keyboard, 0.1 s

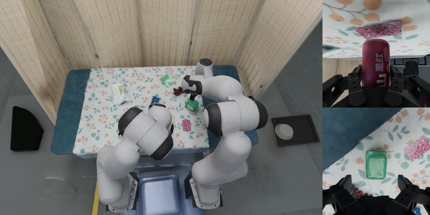R 241 1101 707, 0 100 0, -59 0 -81, 85. L -215 1178 536, -87 39 30, -32 1 -95, 48. Camera 1264, 1 87 49, 100 -1 0

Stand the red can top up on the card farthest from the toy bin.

L> a2 f5 s1 j1 x13
